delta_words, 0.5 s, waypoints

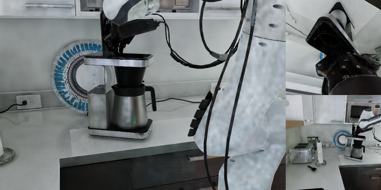R -97 103 1088, -16 82 55, -82 21 -54, 18. Camera 464, 0 25 97, 100 0 0

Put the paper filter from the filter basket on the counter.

R left 6 down 30 near 4 tipaway 1 open 1
